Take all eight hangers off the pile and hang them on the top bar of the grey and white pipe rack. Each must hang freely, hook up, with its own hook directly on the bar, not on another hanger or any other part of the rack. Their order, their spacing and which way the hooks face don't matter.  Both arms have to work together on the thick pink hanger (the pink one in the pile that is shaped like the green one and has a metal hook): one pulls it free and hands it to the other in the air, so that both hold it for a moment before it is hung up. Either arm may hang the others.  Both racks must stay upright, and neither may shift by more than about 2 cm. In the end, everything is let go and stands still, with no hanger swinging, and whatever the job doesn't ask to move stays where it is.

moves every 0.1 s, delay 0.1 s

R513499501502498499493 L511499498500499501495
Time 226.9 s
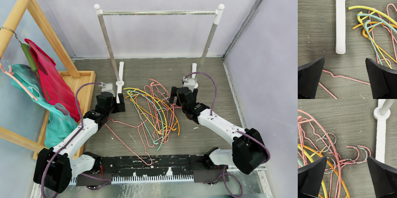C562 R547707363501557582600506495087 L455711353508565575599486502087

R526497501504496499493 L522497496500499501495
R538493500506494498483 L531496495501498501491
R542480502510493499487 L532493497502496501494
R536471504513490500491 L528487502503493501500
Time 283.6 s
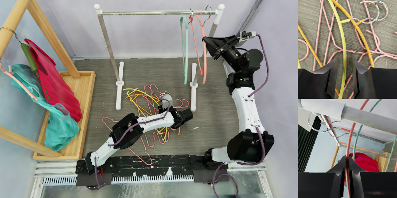C562 R558619384441477577503595530007 L522729349471561574593500536028

R501517508
R501513508
R501509507
R501507507
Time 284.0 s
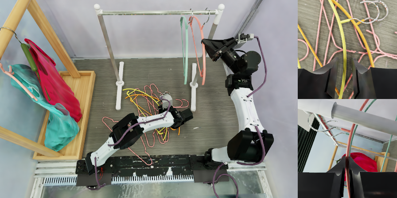C562 R558621384441478578503595530007 L522729349471561574593500536028

R501507507
R501507507
R501508507
R501508507
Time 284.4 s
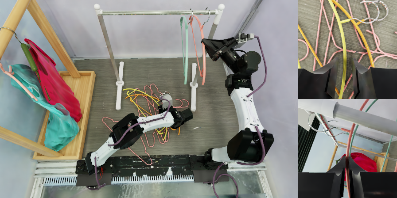C562 R558621384441477577504595531007 L522729349471561574593500536028

R500506506
R500503503
hold
hold
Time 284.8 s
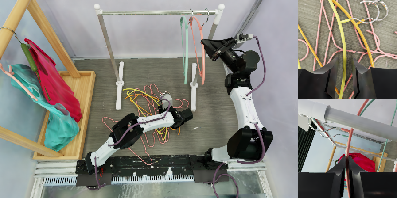C562 R558623386441478578505595530007 L522729349471561574593500536028

hold
R500499500501500500526 L500500500500500500472
R500499500501500500526 L500500500500500500472
R500499500501500500523 L500500500500500500483
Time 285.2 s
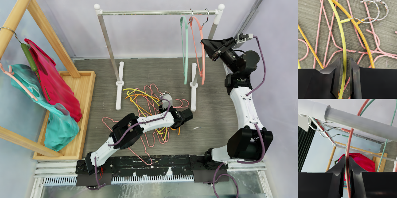C562 R558623386441478578505595531019 L522729348472561574593500536011

L500499500500500500495
L500500500500500500495
L500499500500500500495
hold
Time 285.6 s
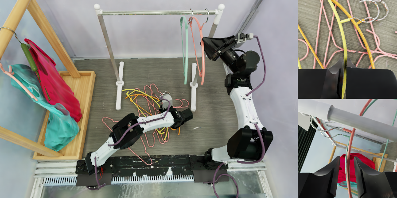C562 R558623386441477578505595532031 L522729348472561574593501536006

R507502497 L500492500
R513503494 L500485500
R520504490 L501476500
R523502486 L502467501
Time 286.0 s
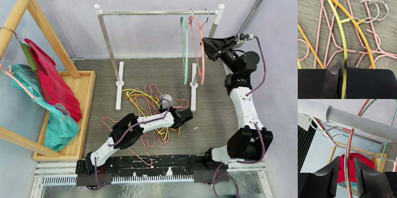C562 R560624386441478578505595531031 L522729348471561573593502536006

R522499478 L504456502501500497495
R519496471501497500500 L504449503502500497495
R514494461502496500500 L502444503502500497495
R511492454502496499500 L501439502503500497495
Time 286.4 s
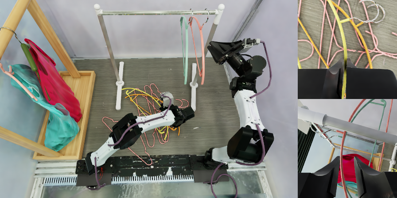C562 R568627384444479580505596528031 L522723348470562572593503535006

R507492453502495499500 L500449502503500497495
R505493456502495499500 L498461501503500497495
R503496463501495500500 L497473501502500498495
R500499474500496500500 L499478501502500498495
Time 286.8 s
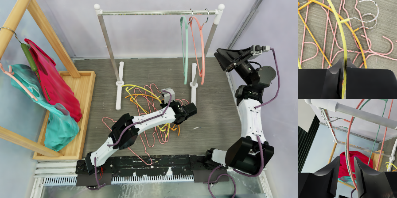C562 R573626373443478579506595531031 L523714348471562573594502535006

R500500479499496500500 L500479502503500497495
R500499481499497500500 L502479502503500496495
R501499480 L503480503503500496495
R501498481 L502483503503500497495
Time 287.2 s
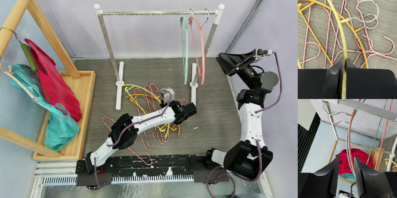C562 R574627368442478578506595531031 L522712348471562573593503535006

R500498481 L502489502502500498495
R501498483 L499497501
R501500484 L499502501
R501499486 L499503501
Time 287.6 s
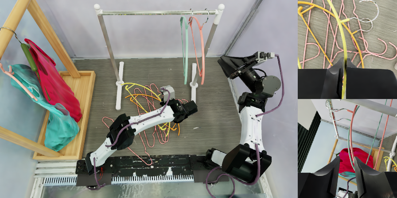C562 R575627365442477578506595532031 L523708348473562574594499535006

R499499488 L499503501
R498499490 L499503501
R498499492 L499503501
R499499493 L499503501
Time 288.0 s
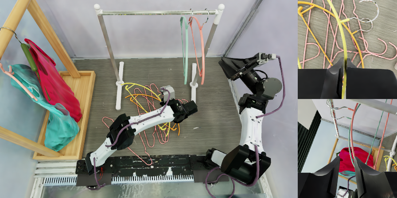C562 R575627363442477578506595532031 L523708348473562574594499535006

R499499494 L499503501
R499499494 L499502501
R499499495 L499502501
R499500496 L499503501
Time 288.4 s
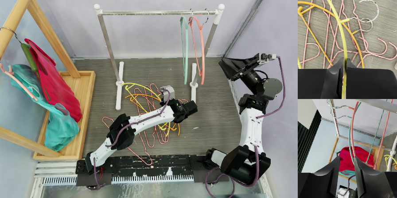C562 R575626362441477578505595532031 L523708348473562574594499535006

L499502501
R501502500 L499503500
R501502501 L499503500
R501501501 L499503500
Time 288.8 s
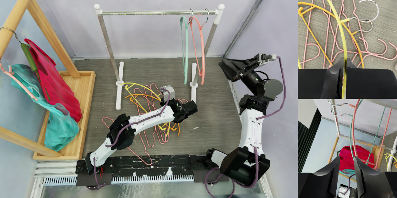C562 R575626361440478577505595531031 L523708349473562574594499535006

R500501502 L500503500
L500503500
L500503500
L500503500
L500503500
L500503500
L499492499502502496495
L497481498503504491495
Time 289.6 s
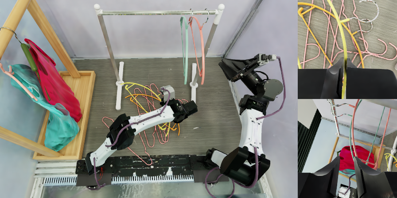C562 R575626361440478577505595531031 L522708349473561574594499535006

L496469496505505486495
L501448498508506478495
L506431500510508470495
L507428500510509467495
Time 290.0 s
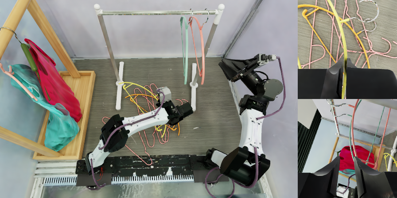C562 R575626361440478577505595530031 L518702347480559578595492530006

L508431500509511466495
L512433500509512466495
L513435502509513466495
L513434503509514466495
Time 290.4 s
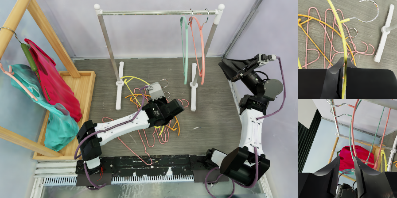C562 R575626361440478577505595531031 L516687346498554584593469522006

L514431504509514466495
L515427504509515465495
L517424505510516465495
L517424504511517465495
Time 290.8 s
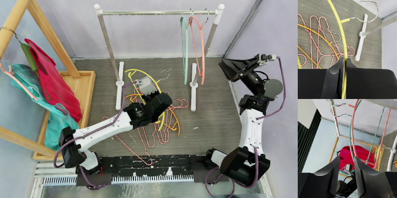C562 R575626361441478577505595531031 L516671347517545588583446511006

L518423505511517465495
L518421505512518465495
L519417506513518464495
L519413506514519464495
